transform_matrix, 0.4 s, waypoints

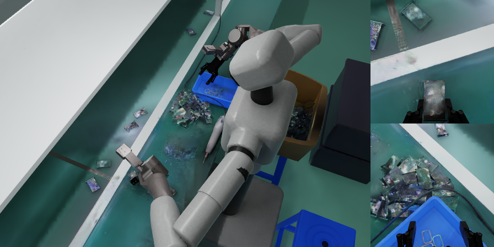R 316 -352 127, 43 52 -74, 77 -64 0, 70. L 394 253 60, 48 -15 -86, -28 -96 1, 33. Camera -24 676 1236, 23 -53 -81, -92 -40 0
right matrix: 0.480 0.767 0.427 0.316 0.567 -0.642 0.515 -0.352 0.669 -0.005 -0.743 0.127; gripper: 0.070
left matrix: 0.831 -0.280 0.481 0.394 -0.239 -0.960 -0.147 0.253 0.503 0.007 -0.864 0.060; gripper: 0.033

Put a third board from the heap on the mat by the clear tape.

right matrix: 0.479 0.767 0.427 0.316 0.567 -0.642 0.516 -0.352 0.669 -0.005 -0.743 0.127
left matrix: 0.837 -0.256 0.483 0.395 -0.220 -0.967 -0.130 0.281 0.500 0.002 -0.866 0.020; gripper: 0.000
